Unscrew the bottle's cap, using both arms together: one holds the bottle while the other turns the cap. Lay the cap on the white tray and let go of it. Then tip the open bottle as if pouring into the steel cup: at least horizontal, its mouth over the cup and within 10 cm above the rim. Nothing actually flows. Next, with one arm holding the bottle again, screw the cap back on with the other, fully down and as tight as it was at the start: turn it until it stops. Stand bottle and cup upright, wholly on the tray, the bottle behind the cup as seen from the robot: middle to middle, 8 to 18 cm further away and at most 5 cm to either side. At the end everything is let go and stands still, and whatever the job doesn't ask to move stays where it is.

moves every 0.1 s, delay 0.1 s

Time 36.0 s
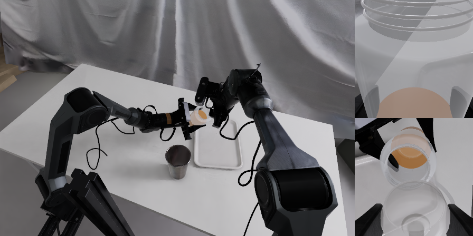C548 R529626375490587548533458584052 L523656392591525533516552416062

L512492495498499498490
L511493495
L510494495
L509494497498499498490
L509494497498499498490
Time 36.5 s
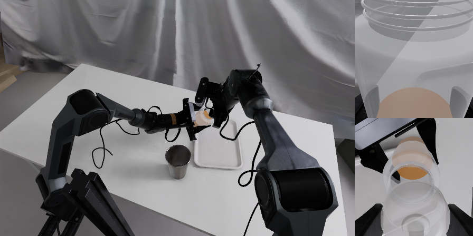C548 R529626374490587548533458584052 L527655390591524533517551416062

L507494497498499498490
L504495498
L502495498
L501496499
L501495499
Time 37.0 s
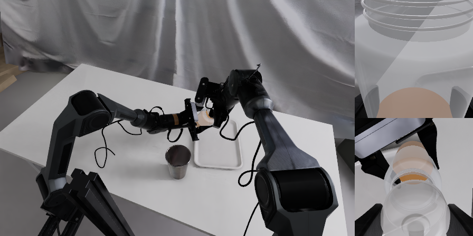C548 R529626374490587548533458584052 L529655390591524533517550415062

L501495499
L501496499
L501496499
L501496500
L500497500
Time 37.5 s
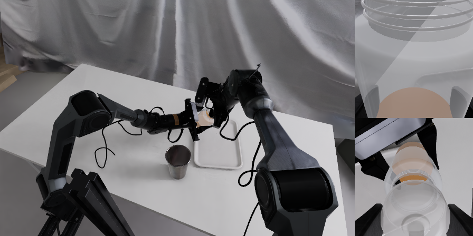C548 R529626374490587548533458584052 L529654389591524533518549415062

L500497500
L500497500
L500497500
L500497500
hold
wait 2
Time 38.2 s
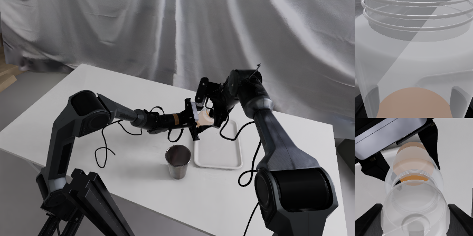C548 R529626374490587548533458584052 L529654389591524533518549415062

hold
R499508505
R498515509
R498516509
R498519508
R498519507
R498518506
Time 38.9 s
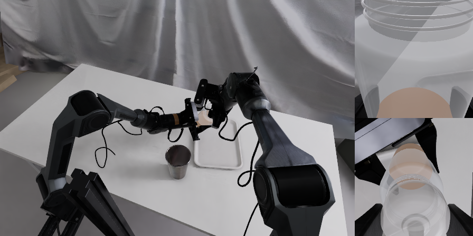C548 R528629377490587549533456584052 L529654389591524533518549415062

R498517505
R498515505
R498514505
R499514505
R499514505
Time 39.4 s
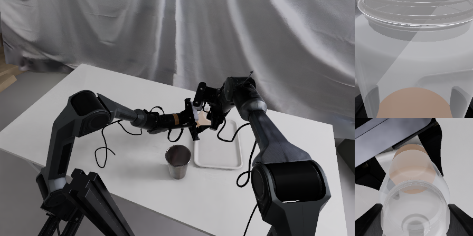C548 R528633378490587549533456584052 L529654390591524533518549415062

R499512503
R499510502496511507490
R499510502495522513490
R499510502492540523490
R499509501491552531490
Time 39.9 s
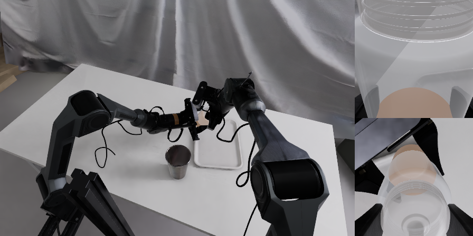C548 R528635379490587549548461579052 L529654390591524534519549415062

R500508501490560535490
R500507501490562536490
R500507500490560535490
R500506500490557533490
R500506500492549528490
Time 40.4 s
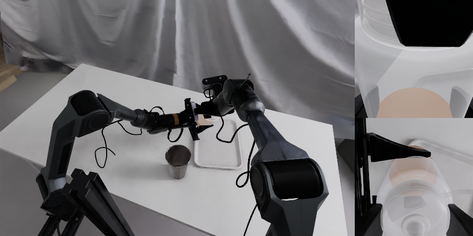C548 R528635379489587548599503516052 L529654390591524534518549415062

R500506500492543524490
R500506500493535520490
R500506500494531517490
R500506500495528515490
R500505500495527515490
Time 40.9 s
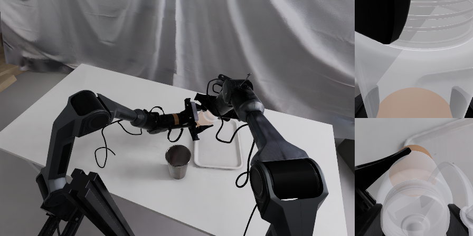C548 R528636379489587548588531464052 L529654390591525534518549415062

R500505500495527515490
R500506500495527515490
R500500500500500500490
R500500500500500500490
hold
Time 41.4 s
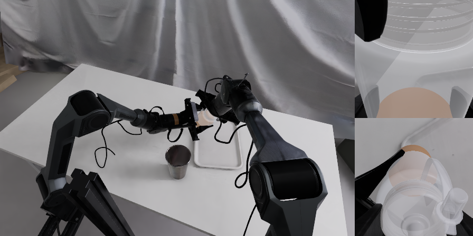C548 R527636379490587548579536450052 L529654390591525533518549415062

hold
hold
R500501500499501501523
R500501500499501501523
R500500500500501501519
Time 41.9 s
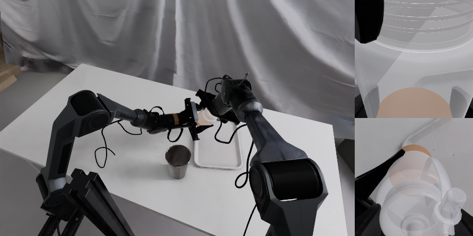C548 R527635379490587548579537450063 L529653390591523533519549415062

R501500499 L499504500
R504487492 L499506500501500503490
R505474485 L499506500501500503490
R504468474503497498500 L499505500501500503490
R502466468506494497500 L499505500
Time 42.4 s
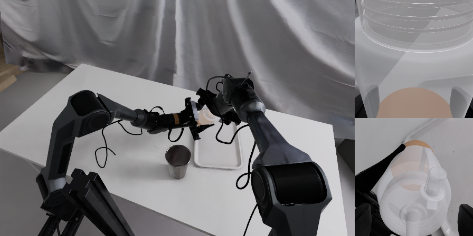C548 R527631376489587548578538450073 L530653389592522533519548414062

R500474471506493497500 L499504500
R495487470509489496500 L504502502497500500490
R490497468512486495500 L508502504494499499490
R487506469515483494500 L515503506489499497490
R484510471517482494500 L519506506486499497490
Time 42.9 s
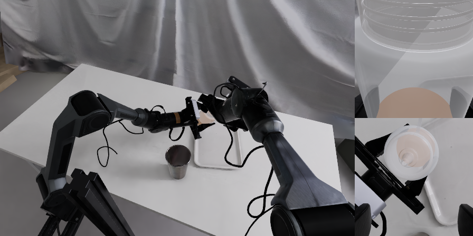C548 R527624363486581556584540463073 L531652391591523534521546413062

R482515474518482493500 L521509506483499497490
R481518476519482493500 L522511506482499498490
R480521477519483492500 L522512506482499497490
R480522478519484491500 L522513506482499497490
R486513486513489493500 L514511504487499499490
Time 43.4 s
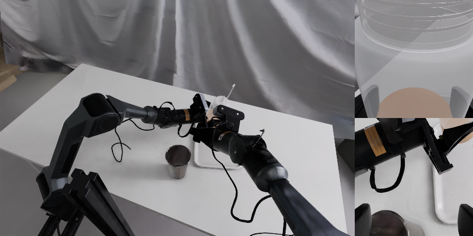C548 R519633351477569569592538493073 L540653394592525531525524406062

R487514486513489493500 L513513504488499499490
R485517483515488492500 L514515505488499499490
R488514486512491493500 L511513503491499499490
R488515483512491492526 L510518502491499499490
R486516481514490491526 L509521503492499499490
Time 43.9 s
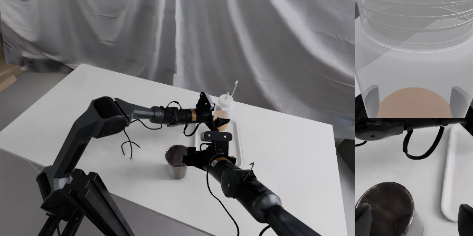C548 R513642343472559576595528513086 L546657396592527529528508404062

R488514483512491491513 L508518503493499499490
R489512484511491490500 L505518502495500500490
R490510486510492491500 L503515501497500500490
R491511486509493492500 L502513500
R493511488507494493500 L501511499
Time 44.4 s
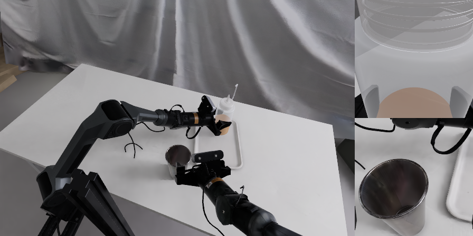C548 R509647336469552580595516526097 L548663397592528529530502404062

R495509491505495494500 L501508499
R496507493504496495500 L502505499
R496507493504497495500 L501505499
R496507493504497495500 L501505499
R497507493503497494500 L501505500
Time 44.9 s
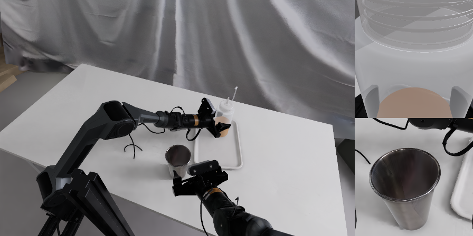C548 R506650332468548582594509532097 L548666396591529529530501404062

R497507493503497494500 L501505500
R496507493503496494500 L501505500
R498506495502497496500 L501503500
R499504497502498497500 L501503500
R499503499 L501502500
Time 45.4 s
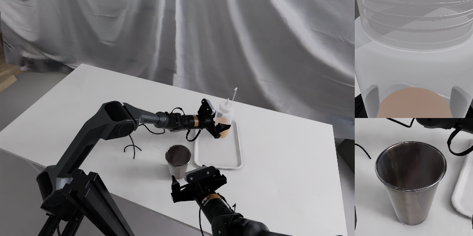C548 R506651330468546582594503535097 L548667396591529529529501404062

R498503499 L501502500499500499538
R499503499 L500503500499500499538
R498503499 L500503500499500500530
R499502499 L497509500499500503511
L497511500499499503500
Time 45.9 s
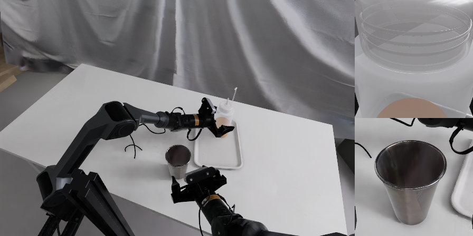C548 R505652330468546583594502535097 L549664396593525528529501404098

L497511500499499503500
L497510500499499503500
L497510500499500503500
L498508500
L499506500
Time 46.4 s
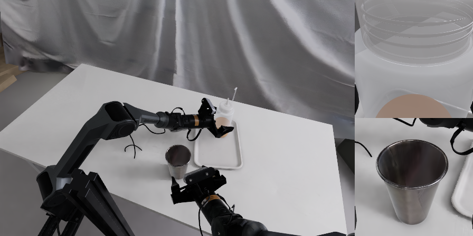C548 R505652330468546582593501536097 L549665396592526528529501404098

L499504499
L499502499
hold
hold
hold
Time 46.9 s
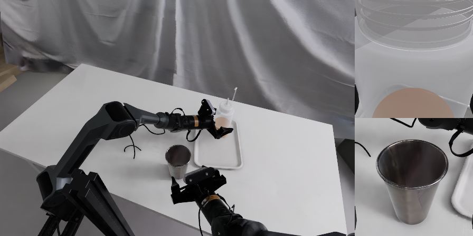C548 R505652330468546582593501536097 L548667396592528528529501404098

hold
R495511509 L495498499
R490522518501500499500 L491496498
R490517517 L491494498
R488513524503500504500 L490487498
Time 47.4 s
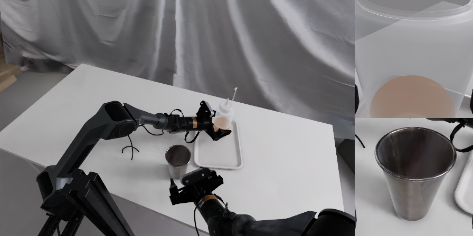C548 R504658331468549581593498538097 L546670395591530528529500404098

R487515530503499505500 L488483497502500497500
R489511526502499505500 L490483498502500497500
R488509526502500504500 L486482498501499497500
R488508529502501503500 L481482496501499496500
R489508531502502503500 L477480496501499496500
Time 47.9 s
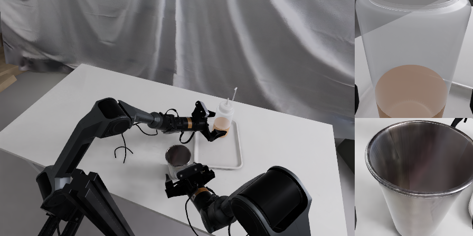C548 R499666340465547581592499540097 L541668393591531527529500404098

R490506529501501503500 L475477497502499496500
R493504523501501503500 L476474501502498496500
R495502518 L477471503502497496500
R497500512500502502460 L478470506502496497500
R499498508501502502460 L479470508502495497500
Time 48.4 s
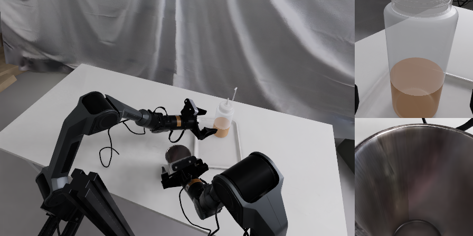C548 R496670349465546581592499540090 L530662392591530529530500405098

R500497505500502502460 L480470510502495497500
R501498504500502502460 L479471511502494497500
R501498504500502502460 L479472513502494497500
R501498504500502502460 L479474513502494498500
R501498504 L480474514502493498500
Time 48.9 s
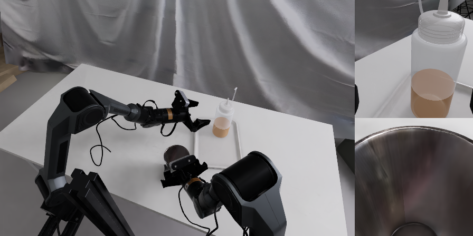C548 R495669349465546582592500540077 L522652396590527535536501407098

R501498504 L481475513501493499500
R501488502 L483476512501494498500
R501479501 L484478512501494498500
R500477500 L488483509501496498500
R500479501 L491488506500497499500
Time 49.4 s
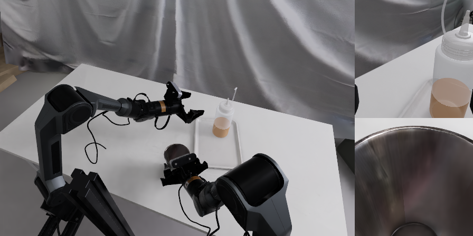C548 R496667350465547581592502539077 L515644400587525542543503410098

R500482501 L494490504
R499484501 L495491503
R499484501 L495491502501498499500
R499484501 L495491503
R499486501 L496492502
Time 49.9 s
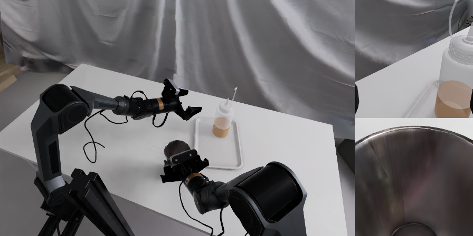C548 R496663350466547581592502538077 L513642402586525544545502411098

R498489502 L497493503
R498491501 L498493502
R498492501 L498493502
R498492501 L499494502
R499492501 L499494502
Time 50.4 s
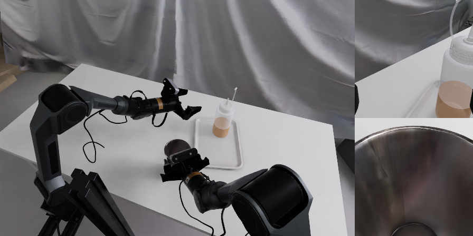C548 R496661350466547581593502538077 L513642402586525544545502411098

R499494501 L499495502
R499496501 L499496501
R499498501 L499497501
R500498501
hold
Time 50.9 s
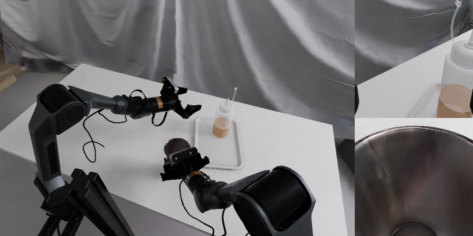C548 R496660350466546582592501538077 L513640402586524545546502411098

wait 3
R512498507500502500490
R524497514500504500490
R533496520500506500490
R536497521499506499490
R533498519498505500490
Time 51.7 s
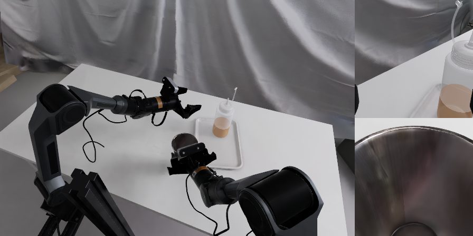C548 R504658355470545584594500533077 L513640402586524545546502411098

R534499519498505500490
R535499519499505500490
R531500517499505500490
R532502517499505500490
R534506518498505500490
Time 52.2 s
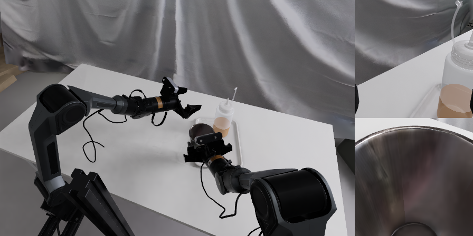C548 R520655364478543588597500524077 L513640402586524545546502411098

R526508513497503500490
R525513512497503500490
R526517512498503500490
R524524511498503500490
R519526509
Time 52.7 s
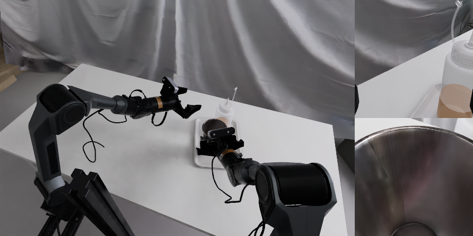C548 R530658370483544588598499519077 L513640402586524545546502411098

R510527505
R504526502
R501521500
R501518499
R502512498
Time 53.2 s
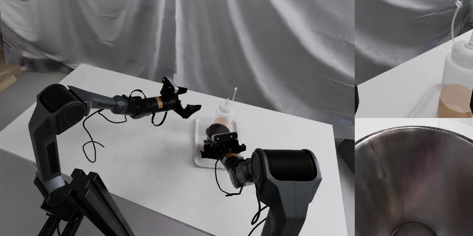C548 R534667372484545588598500518077 L513640402586524545546502411098

R502508498
R501506498499500500523
R501507497499501500523
R501507497499501500519
R501508496
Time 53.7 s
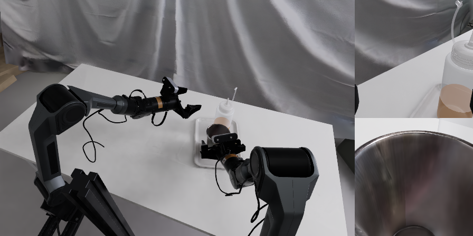C548 R534667372484543589598500518096 L513640402586524545546502411098

R501509496497500500500
R500508496497500500500
R500507496
R503500486
R505493477
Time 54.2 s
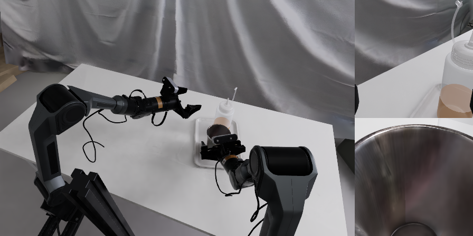C548 R534669371484544588598500518098 L513640402586524545546502411098

R507481467
R506470463
R505461466
R504456471500499500500
R503458479
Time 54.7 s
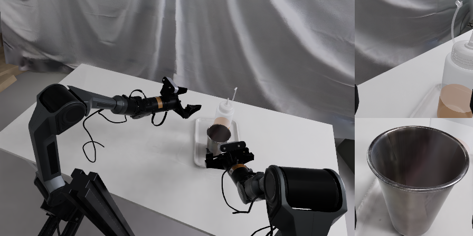C548 R537659358485544588598499517098 L513640402586524545546502411098

R502462484
R501478490
R501489495
R501494500
R501494501
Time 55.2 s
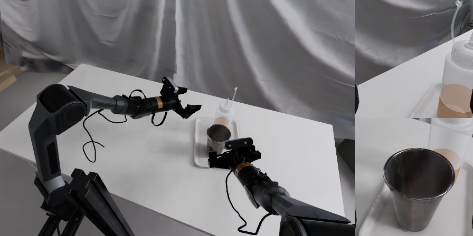C548 R537649353484546588598500518098 L513640402586524545546502411098

R501494501
R501494502
R501495502
R501496502
R501497501
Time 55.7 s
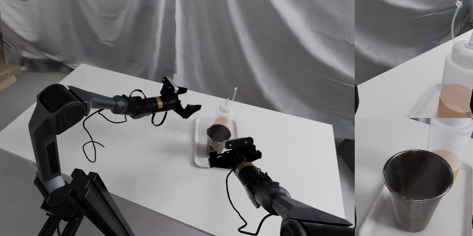C548 R537648353484545588598500518098 L513640402586524545546502411099

hold
hold
hold
hold
hold
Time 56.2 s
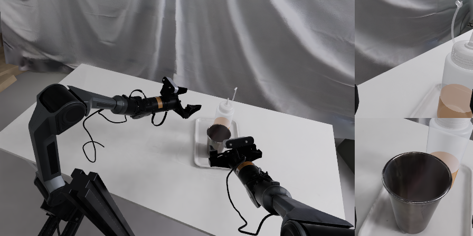C548 R537648353484545588598500518098 L513640402586524545546502411099

hold
hold
hold
hold
hold
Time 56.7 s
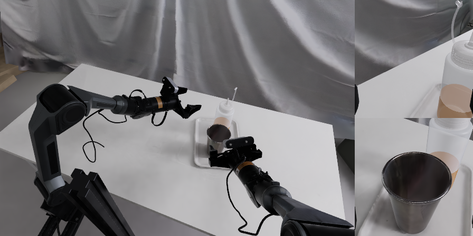C548 R537648353484545588598500518098 L513640402586524545546502411099

hold
hold
hold
hold
hold
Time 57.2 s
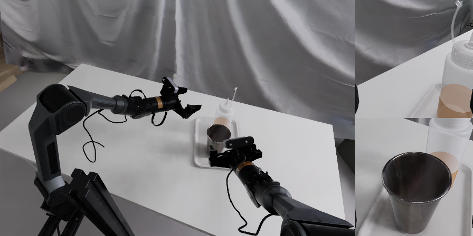C548 R537648353484545588598500518098 L513640402586524545546502411099

done
